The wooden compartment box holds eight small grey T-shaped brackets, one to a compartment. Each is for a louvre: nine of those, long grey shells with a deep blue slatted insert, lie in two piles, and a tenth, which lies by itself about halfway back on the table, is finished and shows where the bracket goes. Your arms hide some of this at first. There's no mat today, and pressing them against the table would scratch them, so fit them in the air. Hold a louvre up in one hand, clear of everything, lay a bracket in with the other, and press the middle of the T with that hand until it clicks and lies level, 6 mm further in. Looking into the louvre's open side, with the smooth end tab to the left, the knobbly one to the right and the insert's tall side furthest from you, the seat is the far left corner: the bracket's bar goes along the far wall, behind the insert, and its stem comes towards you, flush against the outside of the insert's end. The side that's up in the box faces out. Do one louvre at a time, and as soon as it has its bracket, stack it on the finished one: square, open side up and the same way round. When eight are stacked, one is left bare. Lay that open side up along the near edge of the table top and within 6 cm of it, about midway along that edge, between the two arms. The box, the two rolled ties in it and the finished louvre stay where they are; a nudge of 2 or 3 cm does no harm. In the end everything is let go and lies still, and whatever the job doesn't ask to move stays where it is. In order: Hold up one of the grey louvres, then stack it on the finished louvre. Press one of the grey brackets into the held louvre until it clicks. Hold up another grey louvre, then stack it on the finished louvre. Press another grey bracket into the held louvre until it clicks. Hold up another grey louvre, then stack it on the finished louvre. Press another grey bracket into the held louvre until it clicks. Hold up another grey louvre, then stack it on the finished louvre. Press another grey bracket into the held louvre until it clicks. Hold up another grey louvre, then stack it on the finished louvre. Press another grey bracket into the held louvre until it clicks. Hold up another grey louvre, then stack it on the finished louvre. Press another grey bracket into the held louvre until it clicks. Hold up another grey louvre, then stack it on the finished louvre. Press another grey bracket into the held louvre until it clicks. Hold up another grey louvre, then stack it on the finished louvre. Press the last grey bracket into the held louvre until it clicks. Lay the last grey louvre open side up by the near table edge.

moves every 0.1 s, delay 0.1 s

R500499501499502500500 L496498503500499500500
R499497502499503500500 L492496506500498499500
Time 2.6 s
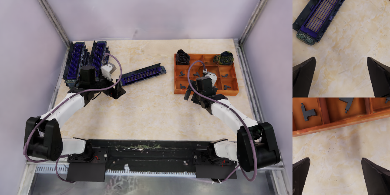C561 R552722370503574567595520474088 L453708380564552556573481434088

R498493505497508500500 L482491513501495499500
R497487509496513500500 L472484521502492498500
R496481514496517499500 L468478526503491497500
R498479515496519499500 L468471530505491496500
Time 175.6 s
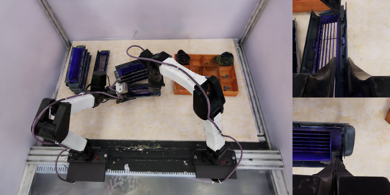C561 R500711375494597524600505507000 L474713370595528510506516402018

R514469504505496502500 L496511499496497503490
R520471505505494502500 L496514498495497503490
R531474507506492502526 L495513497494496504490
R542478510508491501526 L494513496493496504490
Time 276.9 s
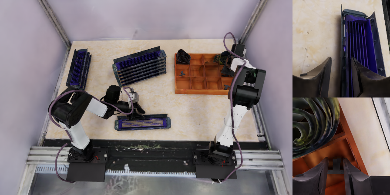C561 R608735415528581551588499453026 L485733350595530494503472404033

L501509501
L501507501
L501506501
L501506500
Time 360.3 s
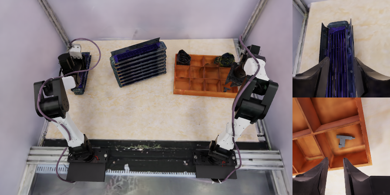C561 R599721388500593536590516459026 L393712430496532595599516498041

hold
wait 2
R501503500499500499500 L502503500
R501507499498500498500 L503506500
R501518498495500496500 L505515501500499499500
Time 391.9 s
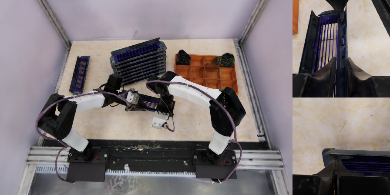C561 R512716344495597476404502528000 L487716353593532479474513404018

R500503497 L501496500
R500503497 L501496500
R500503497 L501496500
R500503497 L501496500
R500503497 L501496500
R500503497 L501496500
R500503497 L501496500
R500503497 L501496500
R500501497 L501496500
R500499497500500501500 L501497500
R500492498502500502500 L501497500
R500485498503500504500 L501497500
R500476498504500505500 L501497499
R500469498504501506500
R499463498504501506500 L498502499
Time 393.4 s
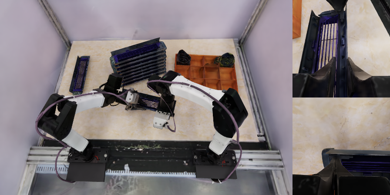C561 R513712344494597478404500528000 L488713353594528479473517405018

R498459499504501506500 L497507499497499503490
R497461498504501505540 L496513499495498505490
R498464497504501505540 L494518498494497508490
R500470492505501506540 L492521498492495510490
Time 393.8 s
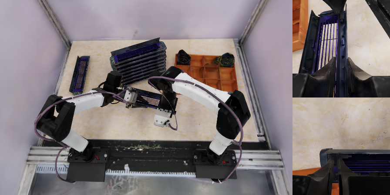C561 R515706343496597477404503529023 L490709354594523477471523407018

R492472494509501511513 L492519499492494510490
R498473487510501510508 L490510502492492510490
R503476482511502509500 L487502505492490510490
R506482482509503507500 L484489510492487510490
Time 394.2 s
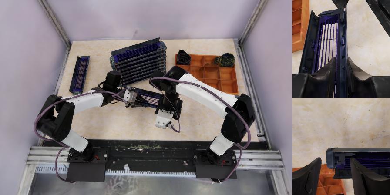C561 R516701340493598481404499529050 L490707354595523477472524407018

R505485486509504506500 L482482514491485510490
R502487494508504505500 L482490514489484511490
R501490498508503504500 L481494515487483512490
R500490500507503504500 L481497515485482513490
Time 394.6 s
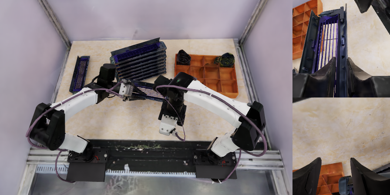C561 R518698334490598484405495530050 L488693357596520482477530407018

R500491501507502504500 L479493519484480513490
R499490502507502504500 L481500517486482513490
R498490502507502504500 L481498517486482512490
R498490503507501504500 L481499518485481512490
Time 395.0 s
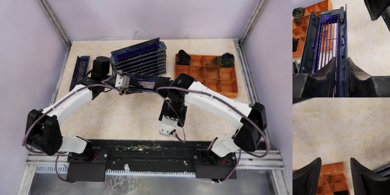C561 R518698333491598485405496531050 L485682361598520489484529406018

R498491503506501504500 L479494521485479512490
R498491503506501505500 L481499519487481511490
R498491503505501504500 L481497520487480511490
R498494502504501503500 L480498521486480511490
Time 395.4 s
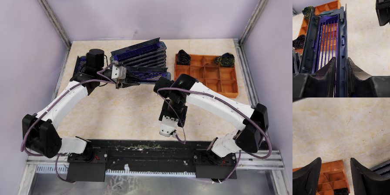C561 R518696333488599489405492531050 L483671365598519498492528404018

R498498502 L478493526485478511490
R498501502 L480501523486480510490
L480502524485480510490
L480504526484479510490
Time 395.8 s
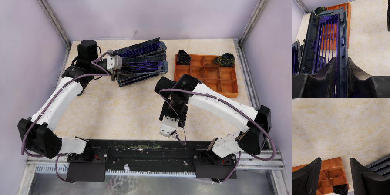C561 R518696334487599491406490532050 L480660369598519506500529404018

L477496531484477510490
L481505529485479510490
L480511532483479510490
L478516536481478510490
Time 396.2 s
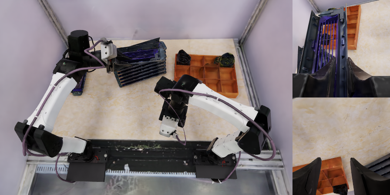C561 R518696334487599491406490532050 L477649373597518514508531405018

L479520535482479510490
L478527537484480509490
L479535536484481509490
L479543547483482509490
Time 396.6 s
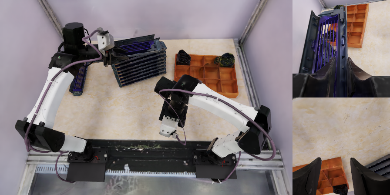C561 R518696334487599491406490532050 L473644379596520521515529405018

L479546557484482509490
L482544547485484509490
L484542548487486508490
L486537549489487507490
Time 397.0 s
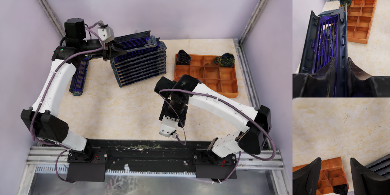C561 R518696334487599491406490532050 L471649390594523526520523405018

L486534555491487506490
L486537559491488506490
L488537560491489505490
L489533558492490505490
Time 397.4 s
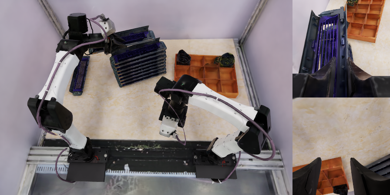C561 R518696334487599491406491532050 L470651402593524528523522405018

L490531557493491504490
L490530555493491504490
L490530544493492504490
L490532540492492504490
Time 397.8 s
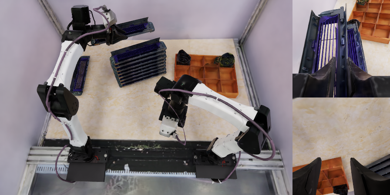C561 R518696334487599491406491532050 L470653416593523530525523406018

L490533535491492504490
L491531533491492504490
L490534531490491504490
L490536527488491504490
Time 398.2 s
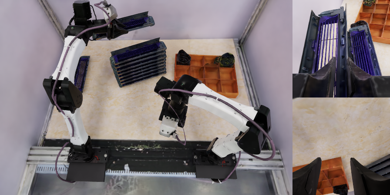C561 R518696334487599491406491532050 L470653424593521531525526407018

L489536525488491504490
L489536522488491504490
L489537520487491504490
L489538520487491504490
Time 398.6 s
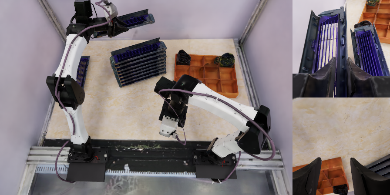C561 R518696334487599491406491532050 L470653428593520531525527407018

L489536519487491504490
L489539516487491504490
L489540514487491504490
L489539513487491504490
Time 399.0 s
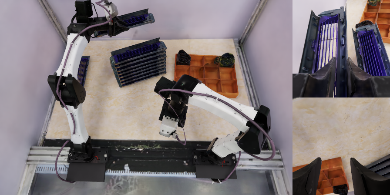C561 R518696334487599491406491532050 L470654430593519531525527407018

L489539513487491504490
L489540513487491505490
L489540513487491505490
L489540513487491505490
L489539512487491505490
L491534511488491504490
L493523508492492504490
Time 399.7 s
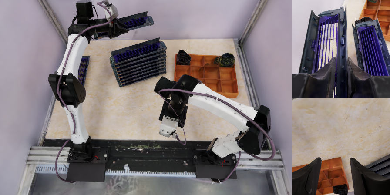C561 R518696334487599491406491532050 L469660432592523532527522406018

L496509504496495502490
L498497502500497501490
L499493501
L500493500
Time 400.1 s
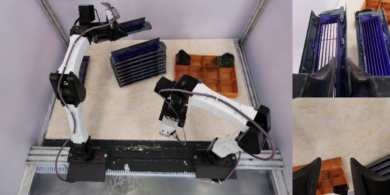C561 R518696334487599491406491532050 L467666433589528535532516406018

L501492499
L501492499
L501492499
L501492499
L501492499
L501493499
L501493499
L501494499
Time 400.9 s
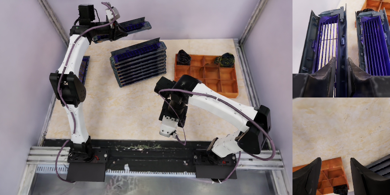C561 R518696334487599491406491532050 L467666433589528535532516407018

L501494499
L501495499
L501497499
L501497499
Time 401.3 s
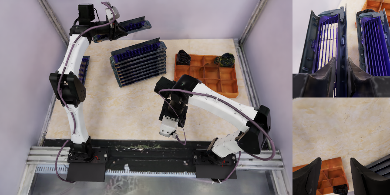C561 R518696334487599491406491532050 L467665433589528536532516407018

L501497499
L502498497
L504498495
L509498490
L512499485
L521501476
L528500471
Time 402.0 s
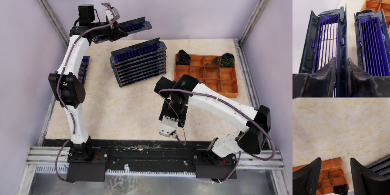C561 R518696334487599491406491532050 L468665431590527535532516407018

L533500468502499501490
L533500469502498501490
L527501476502497501490
L523508480502496501490
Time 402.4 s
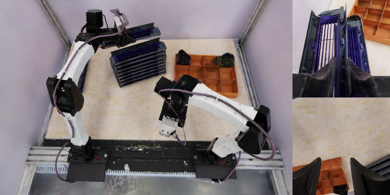C561 R518696334487599491406491532050 L479664420591527532528516405018

L518514485501495501490
L514518488501495502490
L509519495501495502490
L504518500502496501490
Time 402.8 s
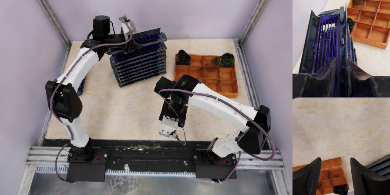C561 R518696334487599491406491532050 L486667413591527531528517405018

L500519503502496501490
L499518503501496501490
L499514502501496501490
L499512502501496501490
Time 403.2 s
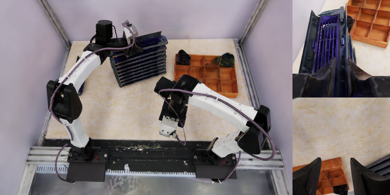C561 R518696334487599491406491532050 L486672412591528532528517406018

L500512501501497501490
L500513501501497501490
L500513500501497501490
L499512500501497501490
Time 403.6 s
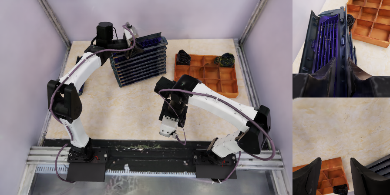C561 R518696334487599491406491532050 L486674413590527533529517406018

L499509500
L500505500
L500504500
L500504499
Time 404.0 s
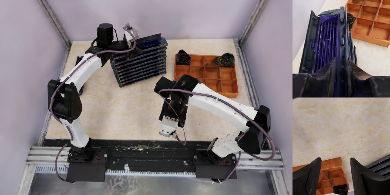C561 R518696334487599491406491532050 L486675413590527533529518406018

L499505499
L499504499
L500503500
hold
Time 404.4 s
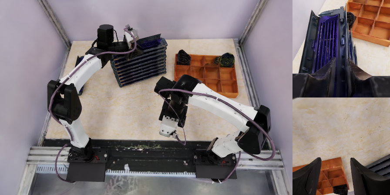C561 R518696334487599491406491532050 L486676413590528535531518407018

hold
hold
hold
hold
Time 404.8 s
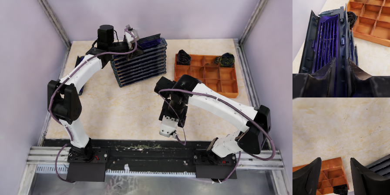C561 R518696334487599491406491532050 L486676413589528536531519407018

hold
L500502500
L500503500
L500501500500501500514
L500499499499501500506
L500498499499501500521
L500500499498501500512
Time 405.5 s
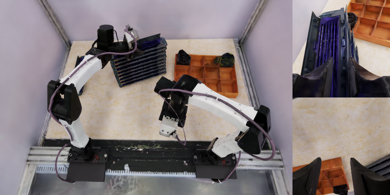C561 R518696334487599491406491532050 L486675413589527536532520407028

L500503499498501500511
L500504499
L500500499497501501500
L500496499496501501500
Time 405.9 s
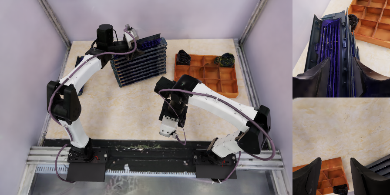C561 R518696334487599491406491532050 L486674413589526537532521408039

L499487499496500501500
L498479498496500501500
L487479498493496502500
L476483498490493503500
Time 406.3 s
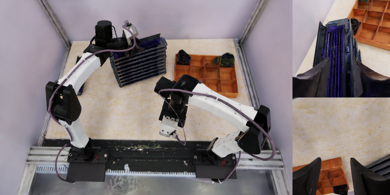C561 R518696334487599491406491532050 L486666414590524537532523408039

L462488498488488504500
L452492500486484504500
L447495502486482504500
L447498503485481504491
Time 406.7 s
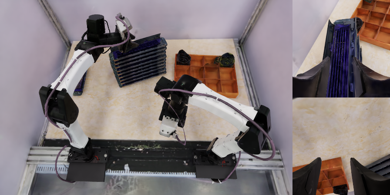C561 R518696334487599491406491532050 L478660413586527544539520410039

L448501503485481504491
L449504502484482503494
L447508502484481503500
L447510503484481502500
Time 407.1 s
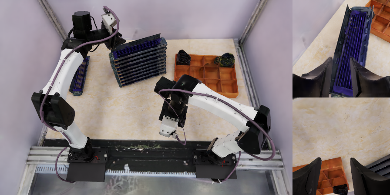C561 R518696334487599491406491532050 L464656414577532555554514417030

L450512502484482502500
L450515503484482501500
L450517503484481501500
L452519503485482501500
